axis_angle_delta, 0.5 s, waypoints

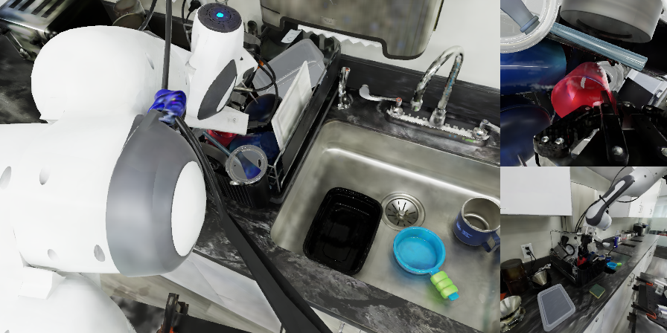R 571 134 317, 9 31 -95, -19 94 29, 8. Camera 50 -221 1046, 48 26 -83, 27 -95 -14

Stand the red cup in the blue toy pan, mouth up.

position: 0.5 -0.1 1.0; rotation: 0.71 -0.68 -0.20 1.1; gripper: 0.0
